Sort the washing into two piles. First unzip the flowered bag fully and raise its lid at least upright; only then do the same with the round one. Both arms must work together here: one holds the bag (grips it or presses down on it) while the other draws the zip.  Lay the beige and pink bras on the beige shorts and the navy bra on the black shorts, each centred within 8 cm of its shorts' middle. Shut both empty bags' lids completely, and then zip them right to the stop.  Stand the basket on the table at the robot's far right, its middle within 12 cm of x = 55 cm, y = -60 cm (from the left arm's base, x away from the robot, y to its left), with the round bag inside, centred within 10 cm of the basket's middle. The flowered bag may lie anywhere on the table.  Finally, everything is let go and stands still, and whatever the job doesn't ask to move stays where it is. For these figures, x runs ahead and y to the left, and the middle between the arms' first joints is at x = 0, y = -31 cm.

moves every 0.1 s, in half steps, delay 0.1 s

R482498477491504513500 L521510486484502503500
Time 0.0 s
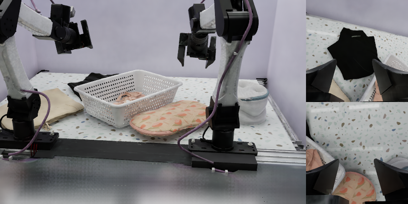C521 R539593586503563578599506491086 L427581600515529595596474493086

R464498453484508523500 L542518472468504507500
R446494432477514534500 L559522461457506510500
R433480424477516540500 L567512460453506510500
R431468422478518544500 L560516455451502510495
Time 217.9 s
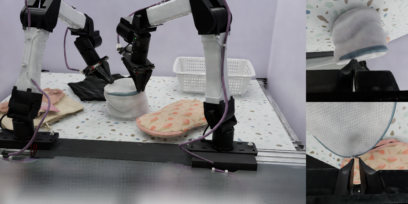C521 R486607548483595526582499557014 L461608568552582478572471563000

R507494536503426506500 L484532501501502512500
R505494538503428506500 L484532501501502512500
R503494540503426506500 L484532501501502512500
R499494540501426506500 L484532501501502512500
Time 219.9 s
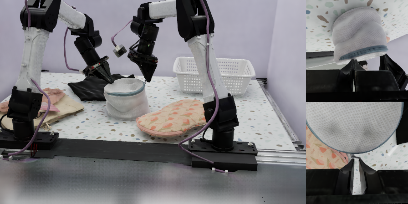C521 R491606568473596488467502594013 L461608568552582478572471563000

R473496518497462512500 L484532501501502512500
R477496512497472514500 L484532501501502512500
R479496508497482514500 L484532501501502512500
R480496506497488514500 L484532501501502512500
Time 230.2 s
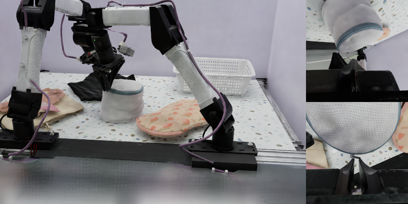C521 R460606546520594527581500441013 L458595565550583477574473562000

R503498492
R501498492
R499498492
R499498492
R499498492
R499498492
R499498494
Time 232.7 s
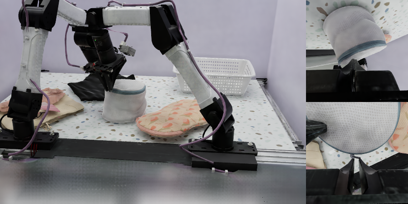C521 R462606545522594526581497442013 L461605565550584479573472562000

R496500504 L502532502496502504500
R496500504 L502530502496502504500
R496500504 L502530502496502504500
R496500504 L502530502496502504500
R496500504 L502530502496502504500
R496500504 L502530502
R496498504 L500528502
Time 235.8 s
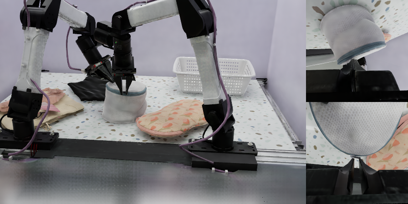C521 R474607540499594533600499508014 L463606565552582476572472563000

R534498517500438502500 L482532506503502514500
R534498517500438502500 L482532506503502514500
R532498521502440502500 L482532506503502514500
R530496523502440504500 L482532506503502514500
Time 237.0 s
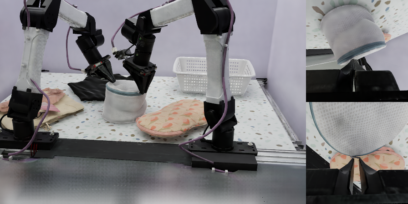C521 R488609545476596518561500579014 L463606565552582476572472563000

R514498543505440508500 L482532506503502514500
R510498543503440506500 L480532506503502514500
R506498544503438506500 L480532506503502514500
R504498544500438504500 L480532504503502516500
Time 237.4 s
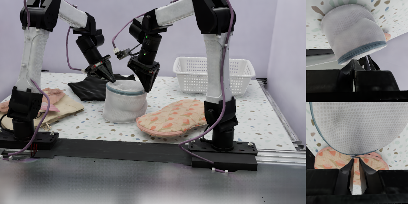C521 R492609550471595511534500594014 L463606565553582476572472563000

R502498546501438506500 L480532504503502516500
R498498546501440508500 L480532504503502514500
R494498547501440508500 L480532504503502514500
R490498547501440510500 L480532504503502516500
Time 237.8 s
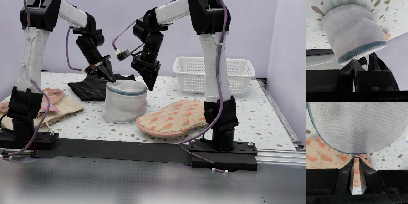C521 R494609555470595501507501600014 L463606565553582476572472563000

R488498547499440510500 L480532504503502516500
R484496548499440510500 L480532504503502516500
R480496544499444512500 L480532504503502514500
R479496540499450512500 L480532504503502516500
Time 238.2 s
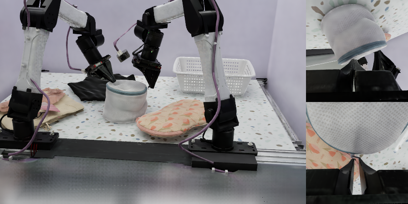C521 R495610562472596492479502598013 L463606565553582476572472563000

R481496534497458512500 L480532504503502516500
R482496524497472512500 L480532504503502516500
R482496520497478512500 L480532504503502516500
R481496518495480512500 L480532504503502514500
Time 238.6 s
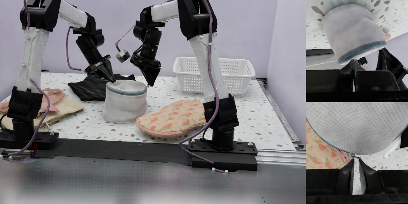C521 R494610566474596487460502591013 L463606565553582476572472563000

R482496520495478512500 L480532504503502516500
R480496520495476512500 L480532504503502516500
R479496514495480512500 L480532504503502514500
R481496508495488512500 L480532504503502514500
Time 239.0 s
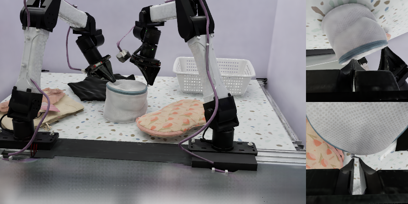C521 R494610568476596484451502587013 L463606565553582477572471563000

R482496504495494512500 L480532504503502516500
R482496500495496512500 L480532504503502516500
R482496500495498512500 L480532504503502516500
R482496500495498512500 L480532504503502516500
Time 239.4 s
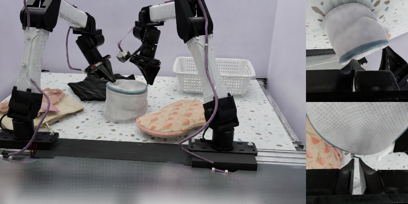C521 R494610569476596483447502585013 L463606565553582477572471563000

R482496500495500510500 L480532504503502516500
R484496499495500510500 L480532504503502516500
R484496497495502510500 L480532504503502516500
R484496497497502508500 L480532504503502514500
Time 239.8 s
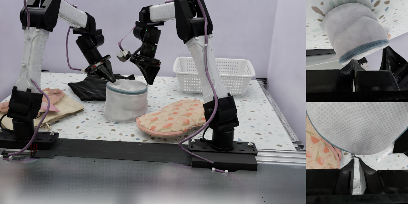C521 R494610570475595482446502584013 L463606565553582477572471563000

R484498497499502508500 L480532504503502516500
R486498497499500506500 L482532504503502516500
R486498497 L482532504503502516500
R486498497 L482532504503502514500
R486498497 L482532504503502514500
R488498497 L482532504503502514500
R488498497 L482532504505502514500
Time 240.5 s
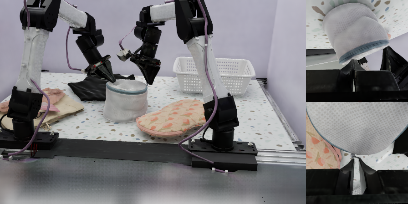C521 R493610570474595481446502584013 L463606565553582476572472563000

R490498499 L482532506505502514500
R490498499 L482532506505502514500
R490498501 L484532505505502514500
R492498501 L484532505505502514500
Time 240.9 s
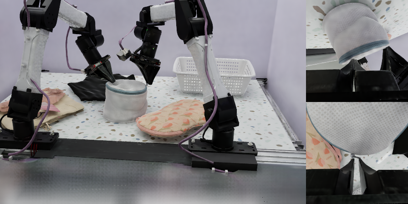C521 R493610570473594481446502584013 L462606565552582476572472563000

R492500501 L485532507505502514500
R494500501 L485532507505502514500
R494500501 L485532507507502513500
R494500501 L485532507507502513500
R494500501 L485532507507502513500
R494500501 L485532507507502513500
R494500501 L487532507507502513500
R494500501 L487532507507502513500
R496500500 L487532507507502513500
R496500500 L485532507507502513500
R496500500 L487532507507502513500
R498500502500498502525 L490502505505502508490
R500500502500498502525 L496474502502500502500
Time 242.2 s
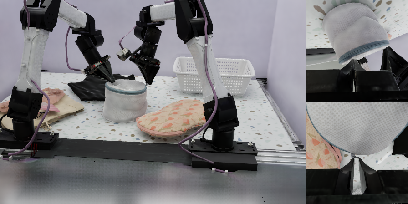C521 R493609569472594480446502584014 L462606565552582476572473564000

R510502505502498496520 L489466491516494497514
R539512505501500486500 L482458481529488489509
R553518507502502478500 L473460472543482484515
R563520513504504474500 L467464471549480482506
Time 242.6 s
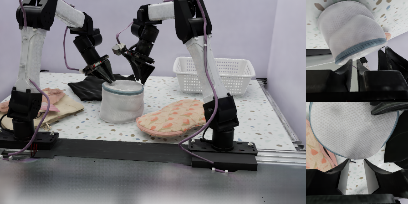C521 R484607568461589478444496583038 L461606561553582480571469564010

R596518520503504470500 L473468484556478479514
R621516528503504470500 L474472496558476477510
R625512511516506475500 L474474498560476477515
R622508493526510480500 L474476496558476477510
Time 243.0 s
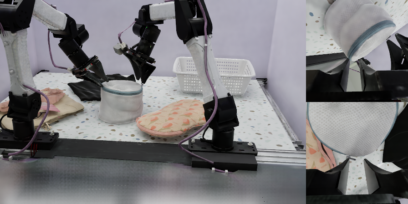C521 R486607570459589478444494583038 L455605552560580503563451561024

R600498467539510487500 L486470503560476477512
R570470474558508495500 L495466508562476475507
R553462489568512500500 L515466515562476475507
R548472494568514500500 L530470517562476475500
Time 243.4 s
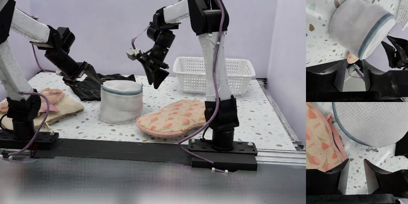C521 R497608560456589487447486583038 L451607547563572528552434554038

R546486496564520500500 L550470520562476475500
R548492496562524501500 L558466525564474472500
R546490498562526503500 L543454536552476475500
R542484500562528503500 L528442546540478476500
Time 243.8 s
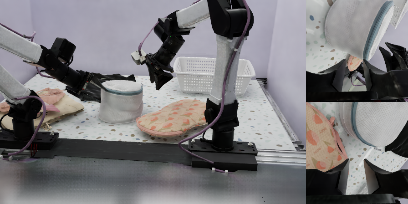C521 R498606552446584508450461577038 L456612542565561545546421541040

R531482507563530505500 L513432553530482479500
R521484510563534507500 L508438543523488482500
R503488516561536509500 L507450530517492486500
R492486521561540511500 L506456522515496489500
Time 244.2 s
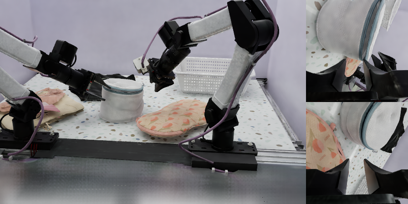C521 R496604544438574526455439566038 L458609546565554554540416536040

R487482531559544513494 L506460518513496491500
R492476541555546513494 L505468514509498493500
R502470548551548514495 L505478510506500495500
R519466557541548512500 L505488506
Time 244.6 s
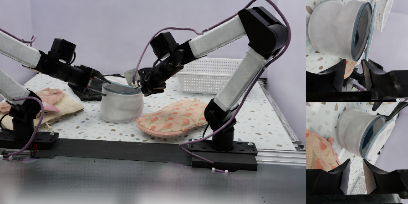C521 R488606539433565537459427554033 L459606548565549558536413533040

R525472552537546511500 L504490504
R530480550531544509500 L504492502
R530490542529542506500 L504492502
R529490538527540506500 L502494500
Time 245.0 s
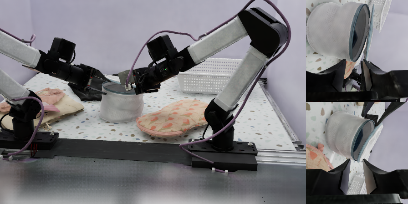C521 R483603539430554548467417546032 L459604548565548559535412532040

R530488540527540506500
R531486537527540506500
R534488539525540508500 L500504496
R540488539521538506500 L500504496
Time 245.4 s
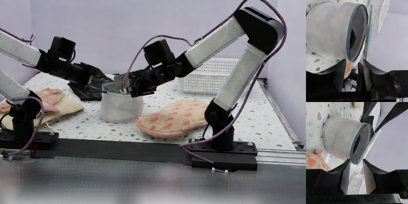C521 R480603538430548552470413540032 L459603549566547559535412531040

R546488542518538504500 L500504496
R548488542514538503500 L500504496
R548490540514536501500 L500506496
R549496538512536499500 L500504498
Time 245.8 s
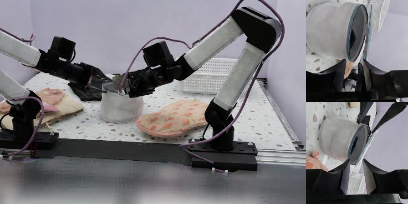C521 R479602539429544555473411537032 L459603549566547559535412531040

R549496538512536499500 L500504498
R547498536510534499500 L500504498
R543496532510530497500
R534494527508526497500
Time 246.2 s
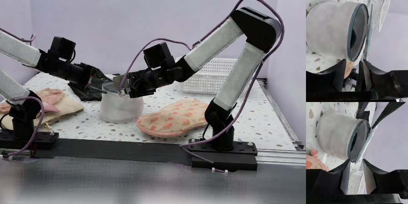C521 R481602540432543559476410537032 L459604549566547559535412532040

R530492523508520497500
R524494518506516497500
R519496514504512498500
R511498507504508498500
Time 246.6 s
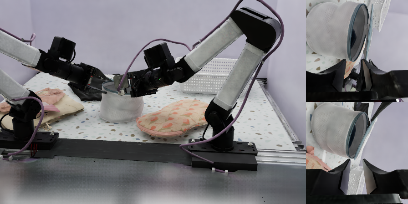C521 R484602542436542565478410537032 L459604549566547559535412532040

R506498503
hold
hold
hold
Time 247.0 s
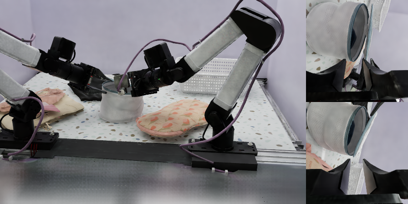C521 R485601544439541568479409536032 L459604549566547559535412531040

hold
R486490503500500500521
R477478510500502500521
R473478514500502500515
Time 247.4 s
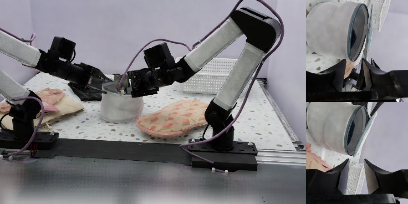C521 R485602544440541568479409536045 L459604549566547559535412531040

R471476517
R470480527
R467488535
R460484544
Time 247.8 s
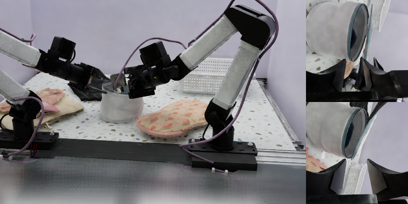C521 R483601545440542568478410537053 L459604549566547559535412531040

R454476546503498506500
R457470538503496508500
R460470528505494508500
R467472517505494508500
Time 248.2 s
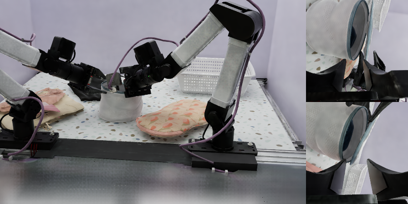C521 R480603551443545569477411539053 L459604549566547559535412531040

R473474510505494506500
R481466512493494517500 L490474499
R485458517480496528500 L478450498500502500500
R490452521469496537500 L476440496501508512500
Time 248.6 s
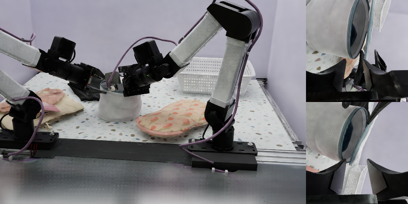C521 R479603553442544569479411540053 L458603549565548559535412532040

R491448517463496541500 L477442492504514524500
R491452509459494542500 L488478483501520540506
R490456505457492542500 L488512479499520552506
R490462503455492542500 L488532479497520558507
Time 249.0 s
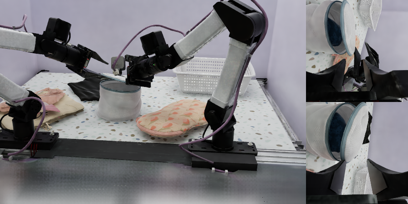C521 R480598557438544565493415552053 L456589551566545561539411524042

R492462503456492544500 L486530481499518562500
R494460503458494544492 L485522487503518562506
R494458503458494544492 L483518491507516562500
R496452504458496544488 L479520492510516563506
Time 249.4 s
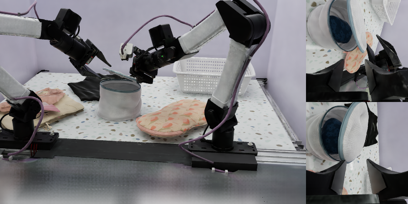C521 R483596560430545556511429570048 L458590549557563553565426517050

R497448506460496546493 L477518492510516563500
R499450506460496546489 L477514494511516561506
R499452506460494546493 L476514498511516561500
R497456508458494544491 L476516498511520559506
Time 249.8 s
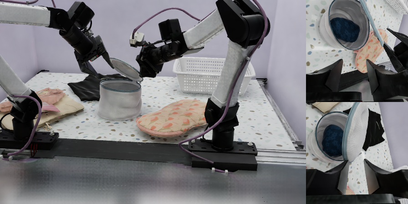C521 R486593563424541551526447581036 L458590548545573551583445506057

R497458510458494544495 L476514500513524557500
R499466514455494542500 L478514502513530555505
R501474514453494542500 L480512502512534551500
R504472520455496542500 L484510501512538547500
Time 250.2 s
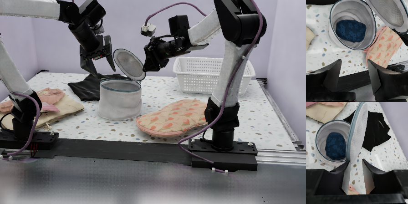C521 R489590567419536547537470588029 L458591549535580550593465491062

R502470522457496542500 L488508501512542545500
R502468524459496542500 L490508501512544541505
R504468526461496542500 L492506503511548539505
R506470526461496542500 L494508505511550535506
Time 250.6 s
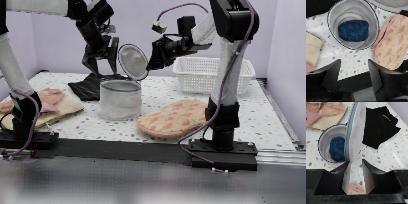C521 R493591571416532543544495590029 L459591549531582547594480473064

R506472526461496542500 L496508504509552533500
R499470516475494532500 L502508502506554528500
R493468507486492521500 L504508500504558524500
R486466499497490514500 L506508499502558522500
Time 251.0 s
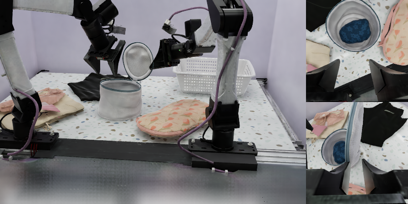C521 R496591576413526541547522586029 L460592551531585544585496448070

R488466499503490510500 L508508501500560518500
R488470501505490508500 L508508503497560516500
R490474501505490506500 L506510503497560514500
R492480503504492504500 L506510501495560514505
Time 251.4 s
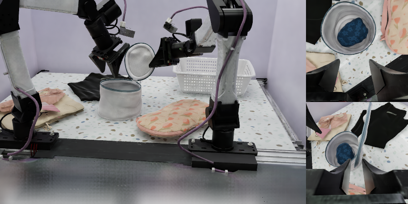C521 R495589575411523539544525586029 L462593553535586536568503427070

R494490501 L510510497495560512505
L510508497495560512505
L510510497493560511500
R502504500 L508510495493562511500
